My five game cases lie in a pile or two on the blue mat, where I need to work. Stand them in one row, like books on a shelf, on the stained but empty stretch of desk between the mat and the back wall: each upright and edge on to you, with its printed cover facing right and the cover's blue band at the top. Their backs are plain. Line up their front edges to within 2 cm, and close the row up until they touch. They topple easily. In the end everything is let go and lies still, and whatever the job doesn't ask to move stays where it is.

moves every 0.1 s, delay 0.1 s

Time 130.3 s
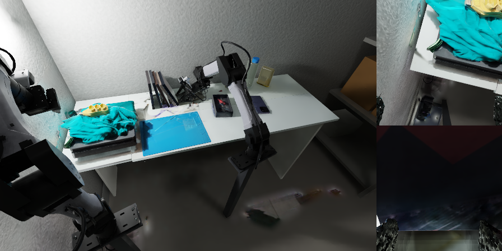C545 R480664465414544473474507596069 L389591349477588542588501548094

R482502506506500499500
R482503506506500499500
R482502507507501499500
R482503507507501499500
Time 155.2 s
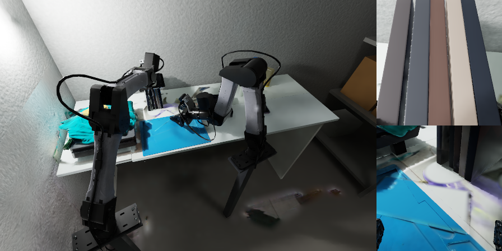C545 R480655424416534542546503589093 L450631453482563575596496527079

R506494508505512503500 L495499501500498504500
R506494510504510503500 L495500500500498504500
R507496510504509502500 L495500500500498503500
R506497509504508501500 L495500500500498503500
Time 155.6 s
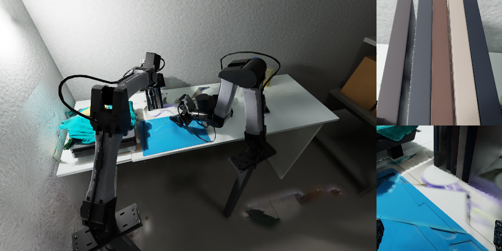C545 R480654423417532546550503587093 L449631453480563575596498528079

R506498508504507501500 L496500500
R505498508503507501500 L497500500
R505499507503506501500
R504502505502504500500
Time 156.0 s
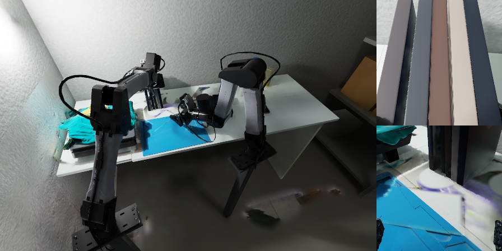C545 R481652425418529550552502585093 L448631453477562575596500529079

R503504503501503499500
R502506501
R501506500
R500505499
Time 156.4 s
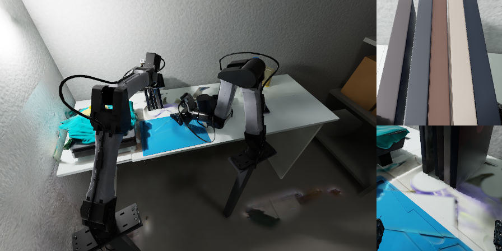C545 R482652426420528553555500583093 L448631453477562575596500529079

R500504499
R500502499
hold
hold
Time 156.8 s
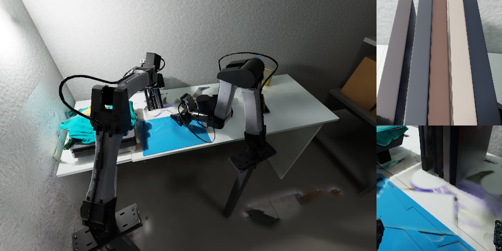C545 R482653426420529553556500583093 L448631453477562575596500529079

L502500501
L503500501
L504500501500501500495
L506502500499501500495
L506502500499500500494
L506502501499500500495
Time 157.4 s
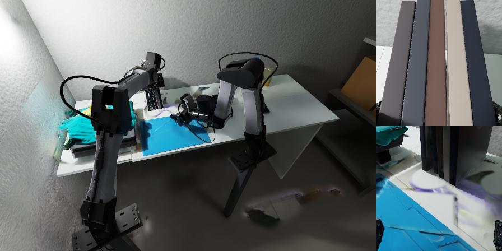C545 R482653426420529553556500583093 L449631454477562575596500529074

L504502500500500499494
L501502499500500500495
L500502499500500499495
L500502499500500499495
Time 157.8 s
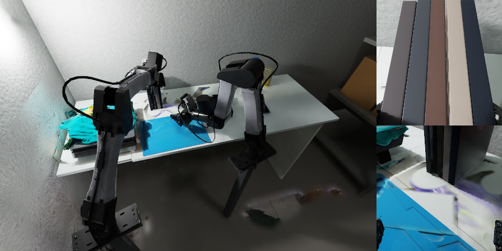C545 R482653426420529553556500583093 L450631454478562575596500528071

L500502499499500499507
L500502499
L500502499
L500502499
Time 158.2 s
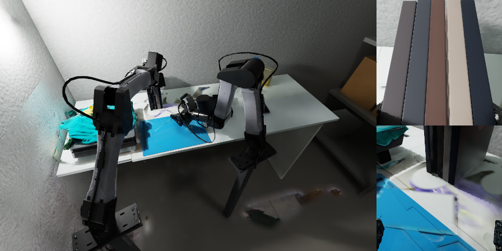C545 R482653426420529553556500583093 L450631454478562575596500528071

L500502499
L500502499
L500502499
L500502499
L500502499
hold
L500502499
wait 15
L500501499500499500514
hold
L500499501501500501496
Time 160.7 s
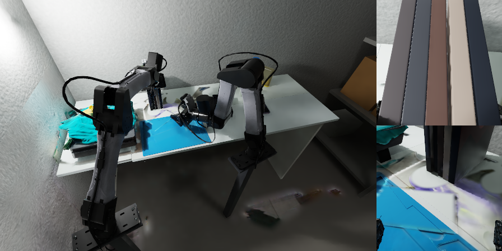C545 R482653426421529553556500583093 L450632453478564574596500529079

L500495504503500501494
L500495505503501501494
L500495505503500501500
L500495504503500501500
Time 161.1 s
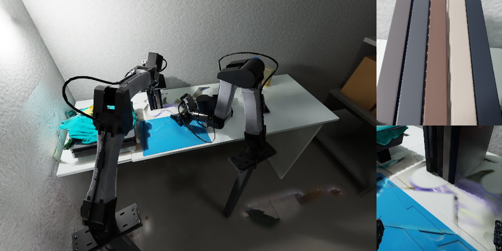C545 R482653426421529553556500583093 L450633452478565573596500529074

L500495504503500501500
L500495504503500501500
L500495504503500501500
L500496503
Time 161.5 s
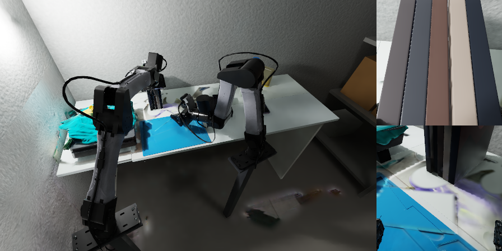C545 R482653426421529553556500583093 L451632453478564574596499529073

L499497502
hold
hold
hold
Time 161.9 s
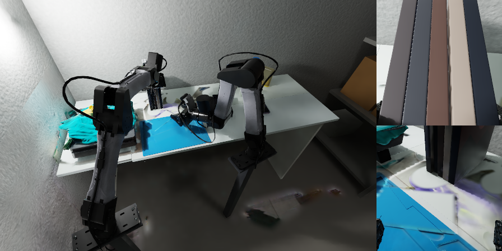C545 R482653426421529553556500583093 L451631454478563575596499529073

L500500499500500501512
L500500499500500500512
L500500499500500500507
L500498500
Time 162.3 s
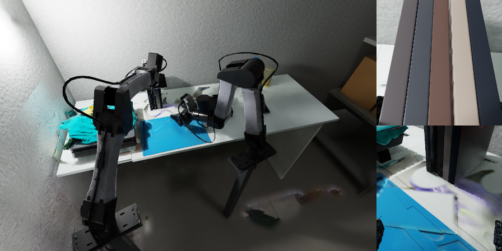C545 R482653426421529553556500583093 L450632454477563574596500529084

L501497500
L501497500
L500497500500500500509
L500498500500500500509
L500498500500500500505
L500497500
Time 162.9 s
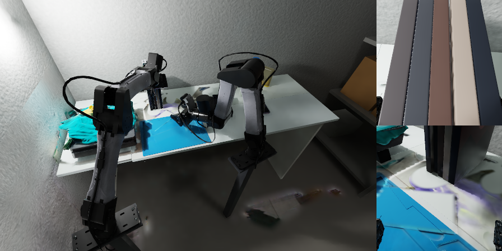C545 R482653426421529553556500583093 L450632454477563574596500529093

L500498500
L500497500
L502493496
L503489492
L504483487
L506478481
L507468474
L507458469
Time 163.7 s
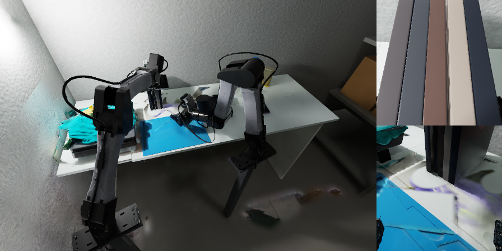C545 R482653426421529553556500583093 L452632452477564574596502528093

L507453464503499499500
L506457460503499499500
L505470454504498500500
L504479455506498500500
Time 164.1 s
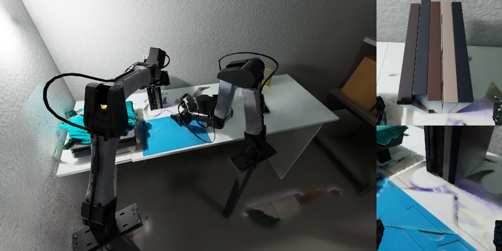C545 R482653426421529553556500583093 L455621441478562575596502527093

L504484461507498500500
L504481472510498498500
L503478480512497498500
L502478483512497497500
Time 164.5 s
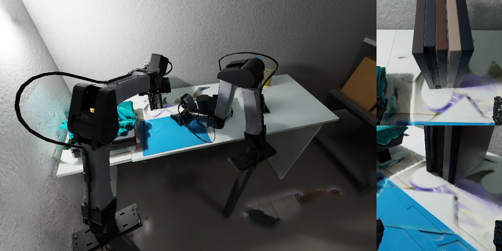C545 R482653426421529553556500583093 L456622430476561575596505526093

L501478486511498497500
L501480488510498497500
L500480490509498497500
L501482490508498497500
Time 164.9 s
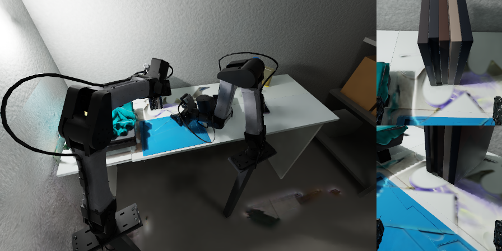C545 R482653426421529553556500583093 L457621425475557578596505527093

L501483489508498497500
L501484488507498497500
L501484490507499497500
L500483494506499497500
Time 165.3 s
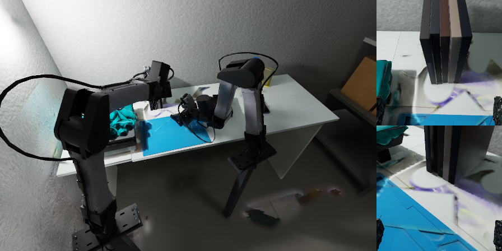C545 R482653426421529553556500583093 L458621423475555580596505527093

L499484496506499497500
L499485497505499497500
L499485496505499497500
L499486496504499497500
